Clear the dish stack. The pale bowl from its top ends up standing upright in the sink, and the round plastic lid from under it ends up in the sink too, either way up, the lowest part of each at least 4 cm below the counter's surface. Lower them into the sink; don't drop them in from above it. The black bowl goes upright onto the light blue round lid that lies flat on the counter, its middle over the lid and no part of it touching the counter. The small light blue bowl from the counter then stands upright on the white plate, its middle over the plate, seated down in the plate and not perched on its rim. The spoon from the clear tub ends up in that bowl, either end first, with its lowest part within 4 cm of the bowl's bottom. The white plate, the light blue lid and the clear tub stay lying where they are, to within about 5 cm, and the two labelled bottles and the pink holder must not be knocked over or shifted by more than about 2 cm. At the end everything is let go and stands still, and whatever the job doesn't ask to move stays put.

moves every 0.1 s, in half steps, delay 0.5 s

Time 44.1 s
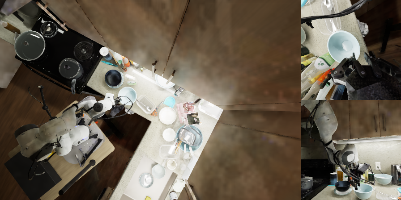C587 R425825259520597516424526441041e338693195

hold
hold
R506524505
R507546507
R513568511
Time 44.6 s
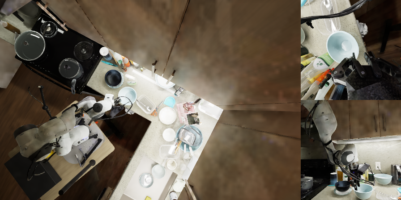C587 R425825258520597516424526440041e338693195

R515586513
R517584516
R519576516
R519552514
R517532516
R513518515500502500460
R511510515500502500460
R509508515500502500463
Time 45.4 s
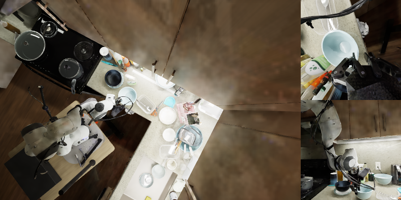C587 R425835259521597516425526439041e346695197

R507510513500502500472
R507510511500502500482
R503510506500502502491
R496486498500500502493
R491462493500500502493
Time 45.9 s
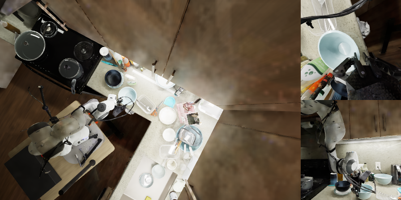C587 R426839259520597516425526440028e351697198

R487430489498500502493
R485398485
R487390483
R486396481
R486426481
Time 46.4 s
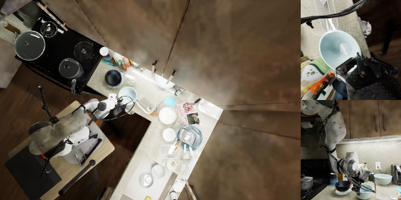C587 R428839261521596517424527441008e352697198

R484456482
R484476482
R483486484
R483488484
R483486484
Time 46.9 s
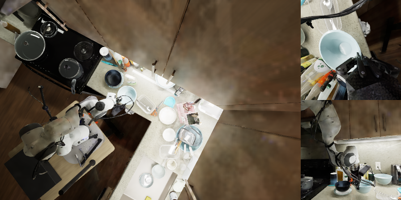C587 R428827261521596517423526442008e343694196

R487486485
R491486487
R495490491
R496496496
hold
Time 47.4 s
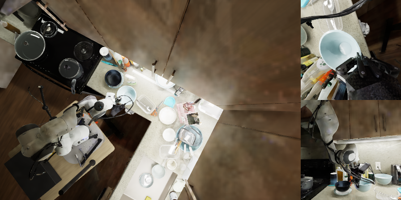C587 R427824261520597516423526441008e339693195

hold
R504504502
R504502504
R504502504
R504502504
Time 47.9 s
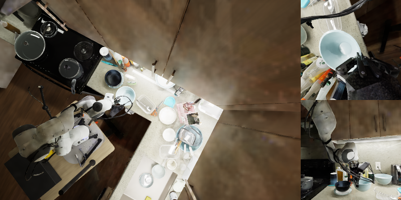C587 R425822259520597515424525440008e335693195

R504502504
R504502504
R504502504
R522484500
R541466494502504500493
R578434481502508500493
R609410468500512500493
R639402452500516500493
R658406444500518500493
R671434435498520500493
R679464430498522502493
R685498428498524502493
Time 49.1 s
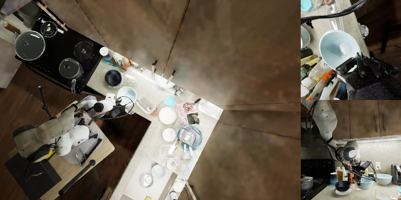C587 R431817258521597516423526442008e336693194

R691522429498526504493
R693542431496528504493
R693554433496528504493
R693566435498528502493
R690572437498528502493
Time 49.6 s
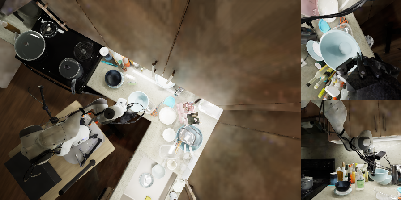C587 R459801246524596514417528453008e344694192

R686586439496526502493
R684596442496526502493
R659610456496522500493
R633620468496518500493
R590612484494512499493
